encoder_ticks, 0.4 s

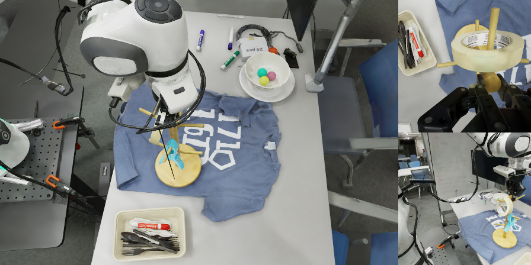R joints -12 5 7 -117 -1 121 18, 564 -55 346, 0 -1 -100, 37 93 -1, 23. Camera 597 -419 997, 4 44 -90, 100 -7 1
1913,2104,2123,719,2031,3430,2249,23

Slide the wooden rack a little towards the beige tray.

1897,2087,2107,692,2040,3440,2251,0
